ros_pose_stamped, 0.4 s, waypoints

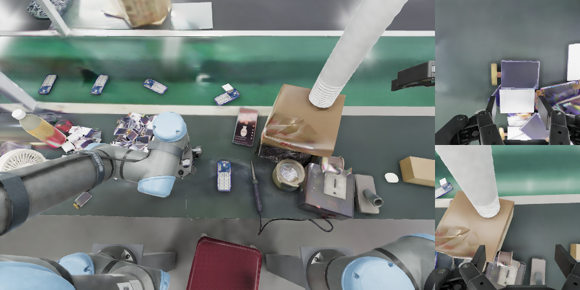R 373 -389 409, 46 -2 -89, -1 -100 1, 87. L 365 138 18, 12 4 -99, -18 98 2, 55. Camera 72 7 750, 44 1 -90, 1 -100 -1
right_pose: {position: {x: 0.3734, y: -0.3893, z: 0.4091}, orientation: {x: 0.972, y: -0.005, z: 0.236, w: 0.008}}
right_gripper: {position: 0.0872}
left_pose: {position: {x: 0.3654, y: 0.1385, z: 0.0181}, orientation: {x: -0.089, y: 0.994, z: 0.014, w: 0.061}}
left_gripper: {position: 0.0552}

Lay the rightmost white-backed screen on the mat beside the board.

left_pose: {position: {x: 0.3655, y: 0.1385, z: 0.0162}, orientation: {x: -0.090, y: 0.994, z: 0.014, w: 0.061}}
left_gripper: {position: 0.0549}
